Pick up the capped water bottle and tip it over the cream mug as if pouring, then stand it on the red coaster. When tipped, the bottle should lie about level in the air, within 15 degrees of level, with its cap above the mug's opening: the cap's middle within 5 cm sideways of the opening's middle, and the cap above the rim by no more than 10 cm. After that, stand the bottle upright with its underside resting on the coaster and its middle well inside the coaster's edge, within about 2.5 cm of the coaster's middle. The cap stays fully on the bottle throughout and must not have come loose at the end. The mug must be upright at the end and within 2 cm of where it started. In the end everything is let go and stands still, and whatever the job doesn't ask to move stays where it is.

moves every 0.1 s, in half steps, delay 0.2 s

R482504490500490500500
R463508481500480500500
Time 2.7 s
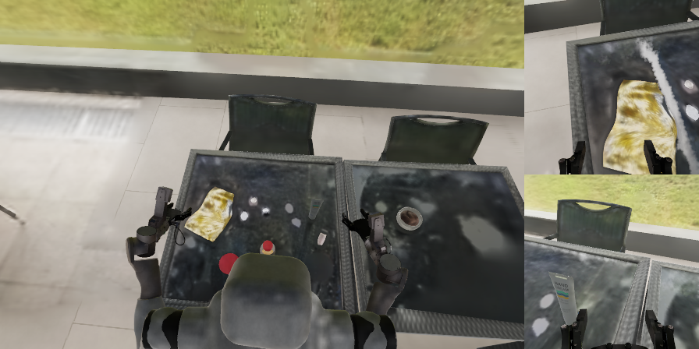C556 R585776392475529593597502525070e571765256 L415775396521560577596501473070e414764270

R449516469498470498500
R440520464498466498500
R440520462497466496500
R440520460498464498500
R439518458500464498500
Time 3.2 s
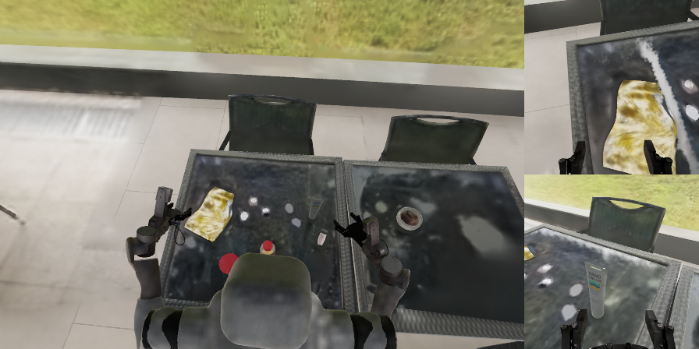C556 R572778385453529583587501549070e576763254 L415775396521560577596501473070e414764270

R442520460498466498500
R440520460498464498500
R440518460500464498500
R438516463500464498500
R438516463498464498500e551480515
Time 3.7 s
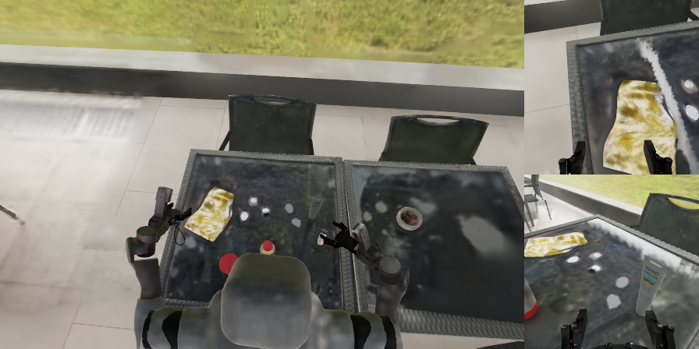C556 R556782374429531564567500574070e584760254 L415775396521560577596501473070e414764270

R438516465498464498500e559476520
R438520463499464496500
R436520465500464498500
R437518469500464498500e541484543
R437518473500466498500e546480550
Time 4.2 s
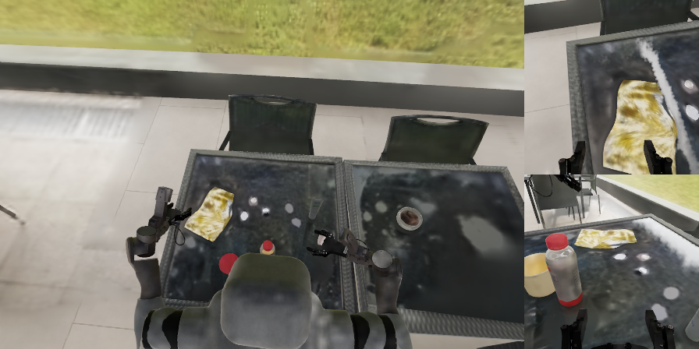C556 R540786364413532538540500592070e593757259 L415775396521560577596501473070e414764270

R446518476499468496500
R459512484500476498500
R473506494500486498500e523486533
R477506495500488498500e531480530
R480510491500486498500
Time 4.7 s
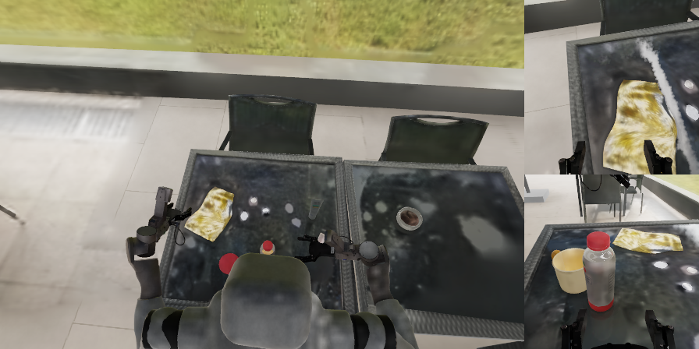C556 R527789360407533517518500598070e599755269 L415775396521560577596501473070e414764270

R479508495500488500500
R486506498500494500500e520484523
R486504500500494500500e524480527
R491508495500490498500
R486504498500492500500
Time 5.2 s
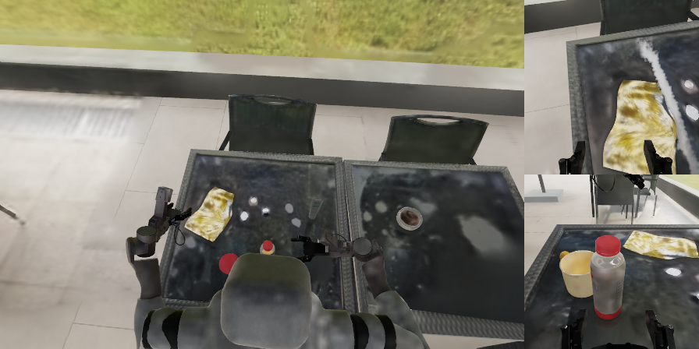C556 R523791358406534509510500600070e603753275 L415775396521560577596501473070e414764270

R486504500500494500500
R484506498500492500500e512486529
R486506500500492500500e517482532
R494506499499494496500
hold
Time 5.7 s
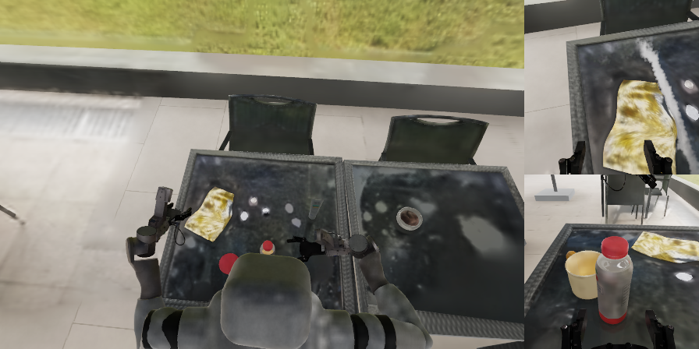C556 R520792357406534503503500600070e604751280 L415775396521560577596501473070e414764270

hold
hold
hold
R488502502
R478504501
R456506502502498502500
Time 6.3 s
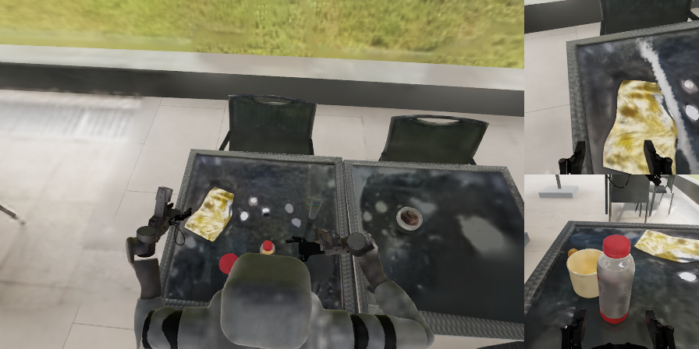C556 R519793358406535502502501600070e604750283 L415775396521560577596501473070e414764270

R440510503e483510521
R432514502e479512523
R435518499
R445516500
R454514501
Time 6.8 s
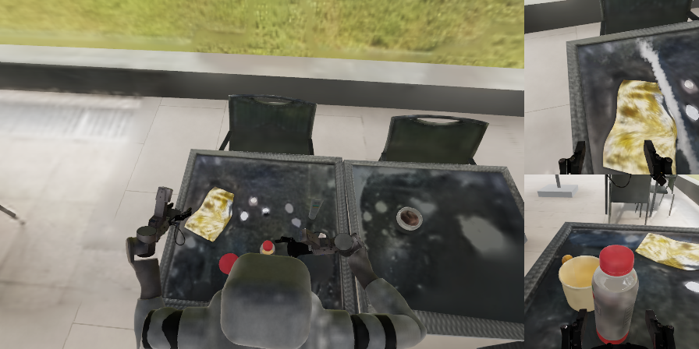C556 R505796358406535502501499600070e601753286 L415775396521560577596501473070e414764270

R470510500
R480506499
R492502501500500500460
R498500500500500500460
R500500502500500500460
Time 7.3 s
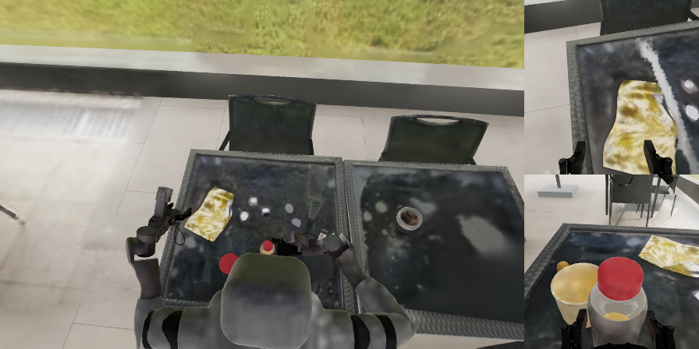C556 R498798358406534501501499600059e596755287 L415775396521560577596501473070e414764270

R500500500500500500460
R500500500500500500460
R500478500
R500456500
R498424502
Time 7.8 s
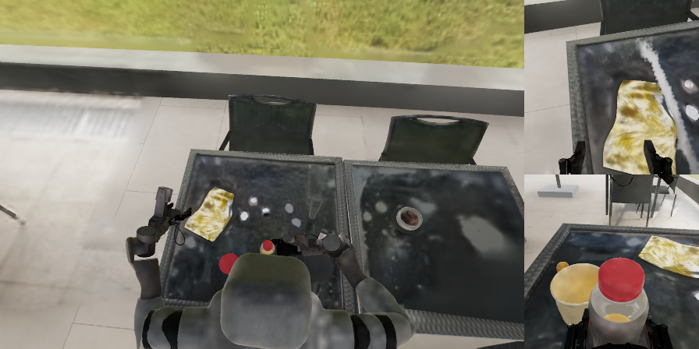C556 R499798358406535501501500600059e597755288 L415775396521560577596501473070e414764270

R500408502
R500436502
R500474502
hold
hold
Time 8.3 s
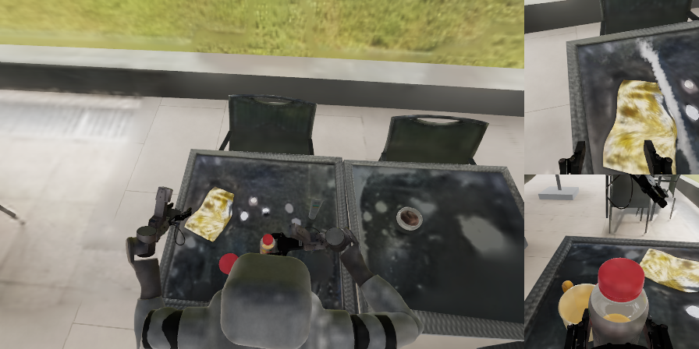C556 R498784358406535501501499600059e601752287 L415775396521560577596501473070e414764270

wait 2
R498484502508500499490
R494470503516500496490
R488456504527500492490
R486450504537498489490
R480452503539498488490
R477458505538498486490
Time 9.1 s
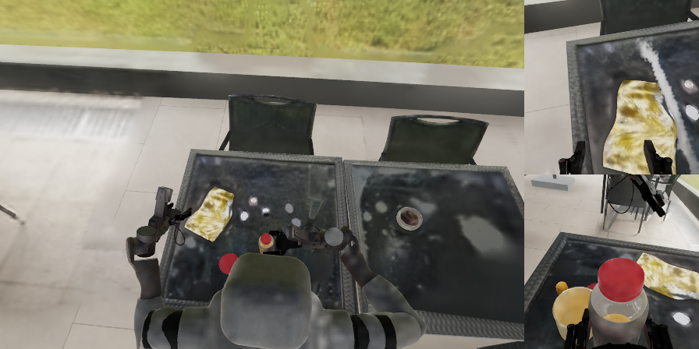C556 R497776359408539507500482598059e602751287 L415775396521560577596501473070e414764270

R468474505538498486490
R462486505539498488490
R464504503539496488490
R468514501539496490490
R476524499537496489490
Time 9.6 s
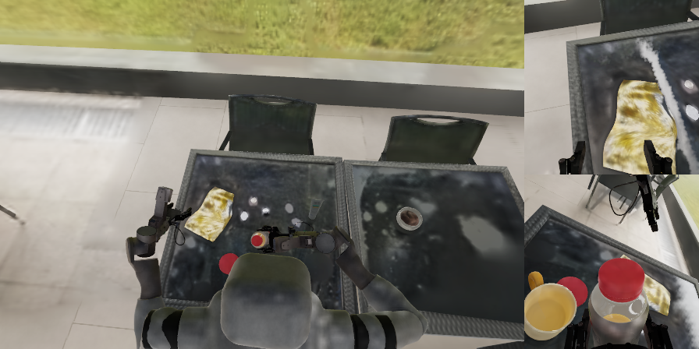C556 R490772361414545522495449586059e603750288 L415775396521560577596501473070e414764270

R479528497535496489490
R483524496533498489490
R487522496531498491490
R487522494531496491490
R491526495533498489490
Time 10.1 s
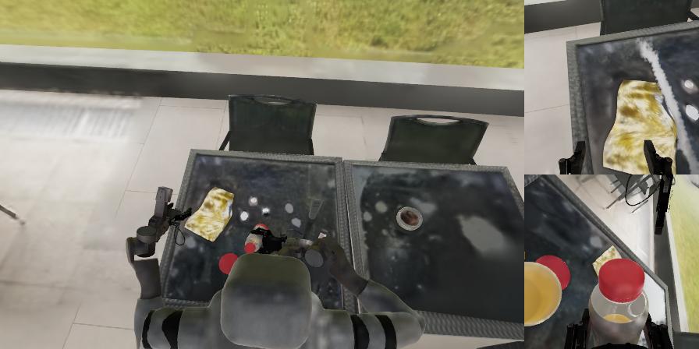C556 R486777363418545536487425565059e602751286 L415775396521560577596501473070e414764270

R493528497534498487490e495508480
R493526495533498489490
R493516495520498495490
R495514495517498493490
R496512499525498492490
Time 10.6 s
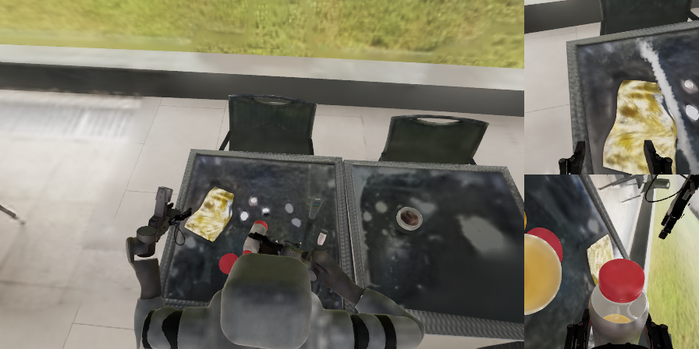C556 R485783363421541546479412542059e602752283 L415775396521560577596501473070e414764270

R495516497523498493490
R497518496523500491490
R498514498529500490490
R495512497527498492490
R495510497521498493490
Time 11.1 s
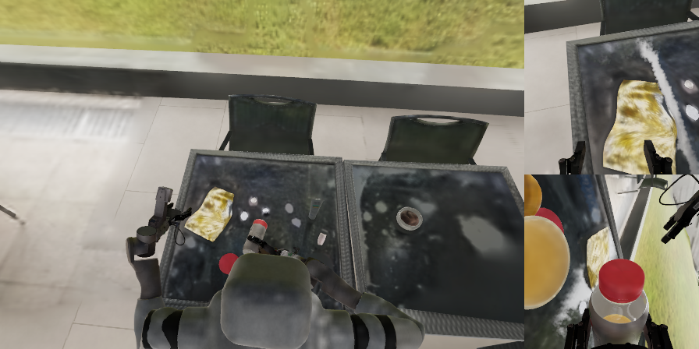C556 R485785363424535555471406519059e602753282 L415775396521560577596501473070e414764270

R498506498512500496490
R497502496
hold
hold
hold
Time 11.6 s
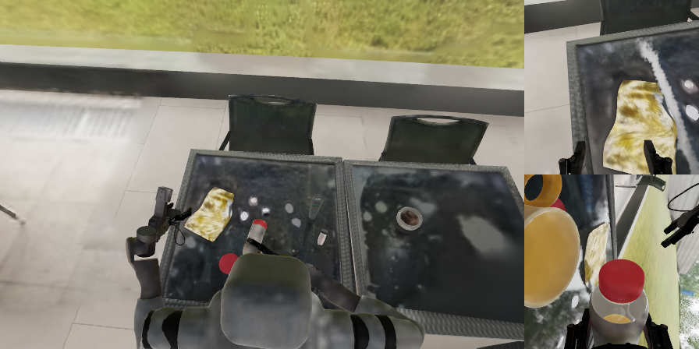C556 R485787363425532558468406510059e601753281 L415775396521560577596501473070e414764270

R496496499494498501490
R496496499488498504490
R494486503485498506490
R494484503479500505490
R490476501471498508490
R486472500467498509490
R484470502467498509490
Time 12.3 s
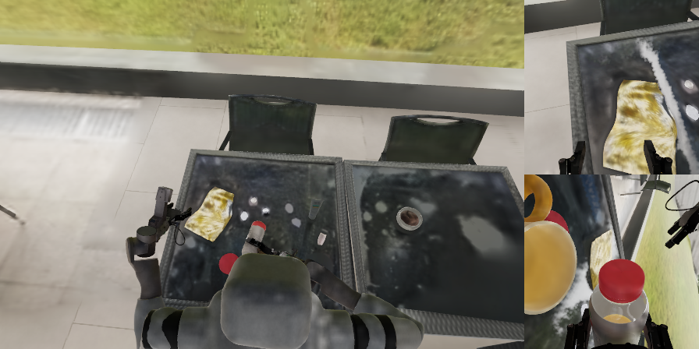C556 R483786361423540549471409529059e600753283 L415775396521560577596501473070e414764270

R480470501465498511490
R478472501465498511490
R478476501465498509490
R476480501463498509490
R474482500463500511490
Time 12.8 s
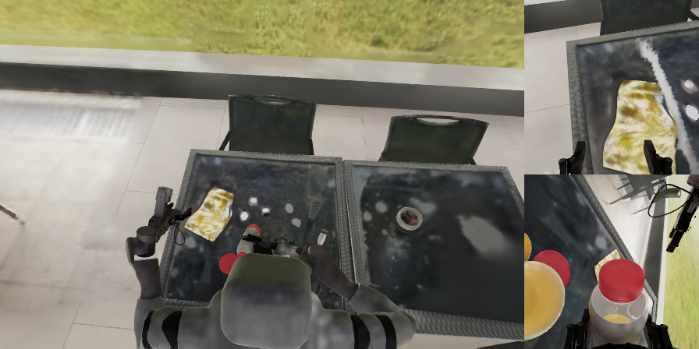C556 R478781359418548532477422558059e596755288 L415775396521560577596501473070e414764270

R472486500465500509490
R469490498463498509490
R467490499463498509490
R467494499463500509490
R465496497463498511490e451516513
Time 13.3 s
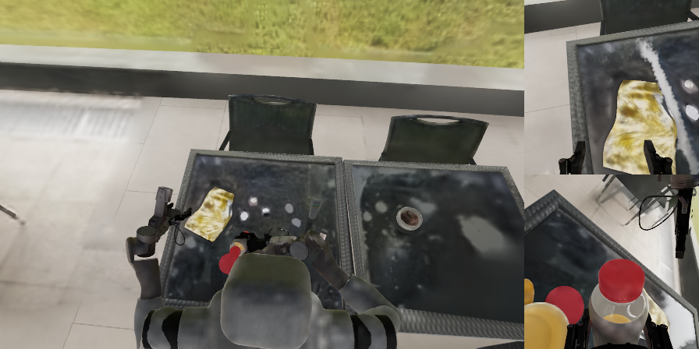C556 R471779357414549514482445582059e587759294 L415775396521560577596501473070e414764270

R465500495463498511490
R465506495461500510490
R465512495461498510490
R469520496461498510490
R473526498461498510490
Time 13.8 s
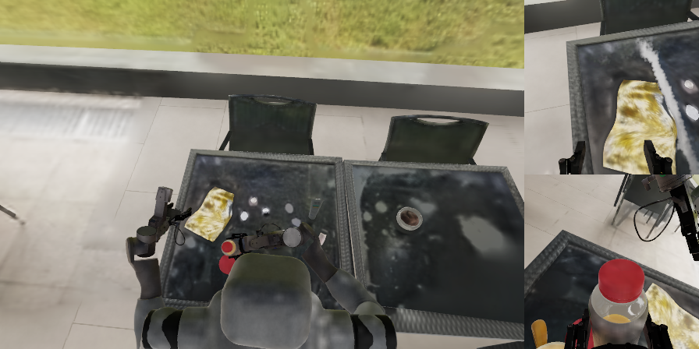C556 R462780355410543496484475595059e577762298 L415775396521560577596501473070e414764270

R482532499467500509490
R488534502471500506490
R496530501484500504490
R498524502e504494512
R500522502e508494511
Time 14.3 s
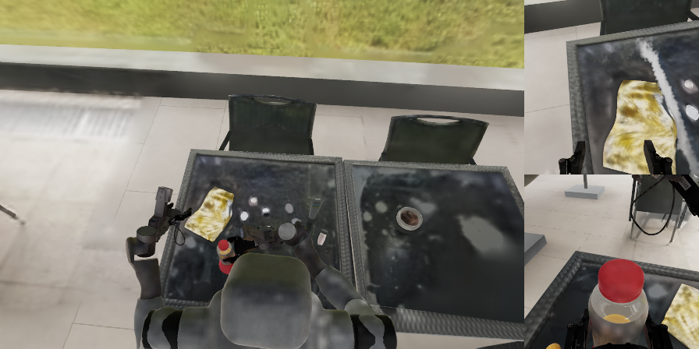C556 R458788354407535485484500599059e570763300 L415775396521560577596501473070e414764270

R502526500
R500524500
R500520500
R500514498
R498512498
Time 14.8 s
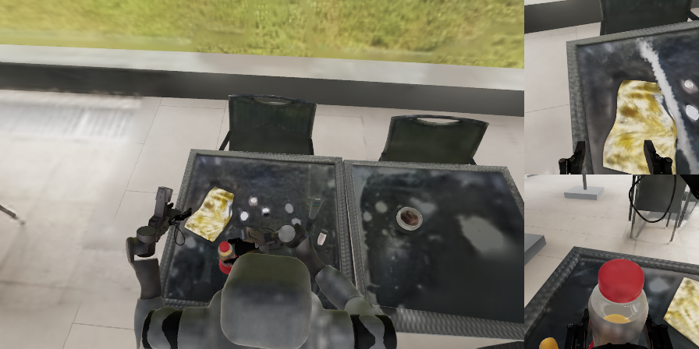C556 R458794355407534486485500599059e570762301 L415775396521560577596501473070e414764270

R498514498
R498514498e503496510
R500510498e506494511
R502508500
R500504500
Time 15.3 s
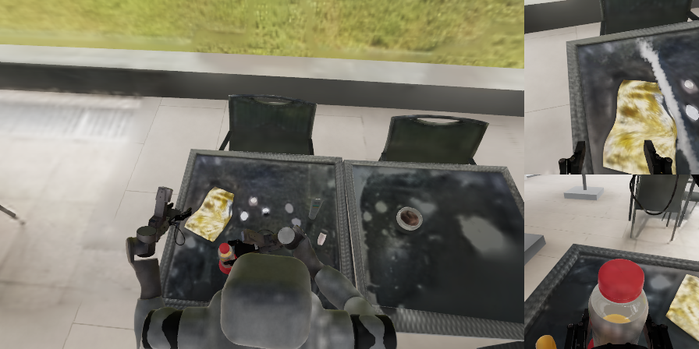C556 R458797354407534486485500599059e570762301 L415775396521560577596501473070e414764270

R500504500
R502504500
R502504500
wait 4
R500502502500500498514
R500502502498500498513
R500502500498500500511
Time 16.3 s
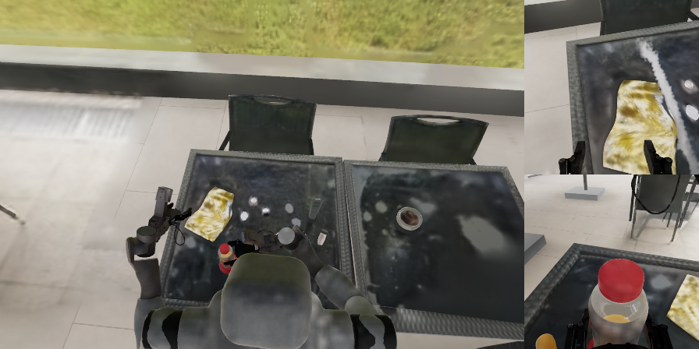C556 R458797354407534485484499599059e570762302 L415775396521560577596501473070e414764270

hold
hold
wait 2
R523488505
R548476509
R567464515
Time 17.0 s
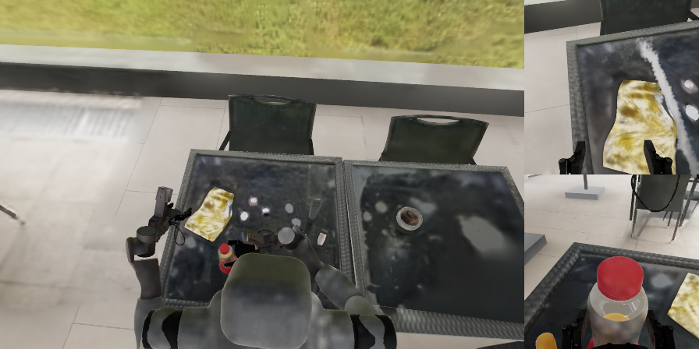C556 R459796354407533484484500599070e572761302 L415775396521560577596501473070e414764270

R571454514
R563452513
R552456513e550478507
R527474506e534482509
R511494504
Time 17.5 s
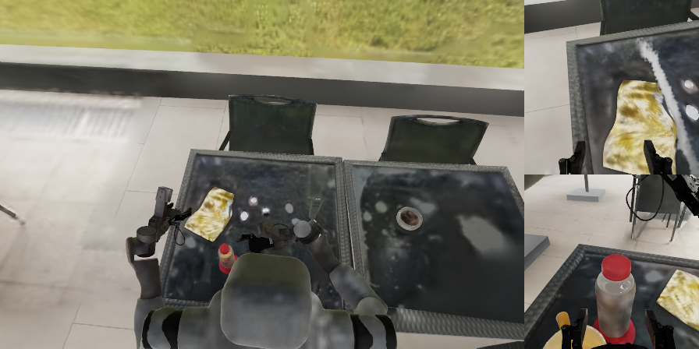C556 R474785357407533485484501599070e581759301 L415775396521560577596501473070e414764270

hold
hold
hold
hold
hold
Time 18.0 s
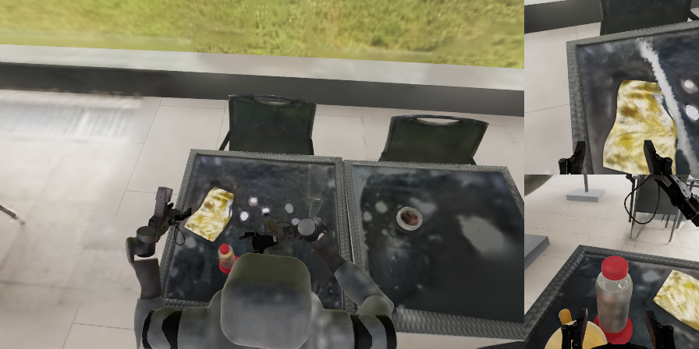C556 R475785357407534485484500599070e584757302 L415775396521560577596501473070e414764270

hold
hold
hold
hold
hold
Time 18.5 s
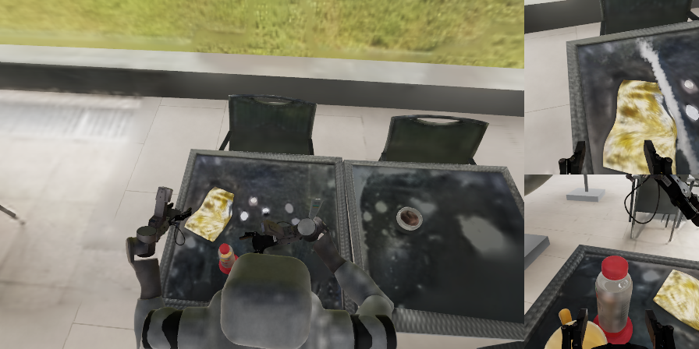C556 R475785357407534485484500599070e584757302 L415775396521560577596501473070e414764270

hold
hold
hold
hold
hold
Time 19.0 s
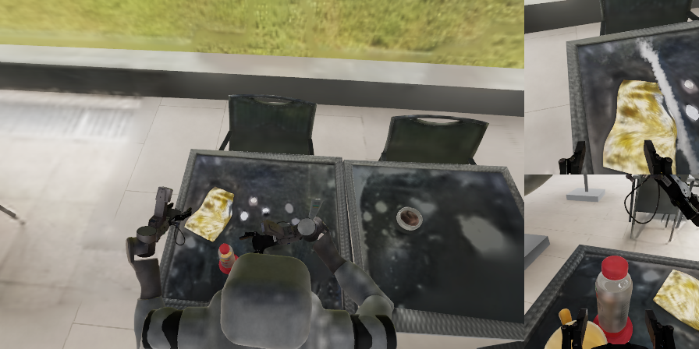C556 R475785357407534485484500599070e584757302 L415775396521560577596501473070e414764270

done
